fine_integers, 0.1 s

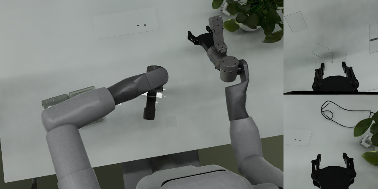R 574 -217 114, 81 13 -58, 14 -99 -2, 72. L 372 15 49, 0 0 -100, 24 97 0, 57. Camera 220 83 1131, 13 -2 -99, -16 -99 0
57435,-21708,11379,-27152,-1819,-13989,7240,37184,1513,4938,-3779,-31151,-63,5726

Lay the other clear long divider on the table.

57435,-21708,11379,-27152,-1819,-13989,7240,37296,1595,4925,35,-31393,-86,5822
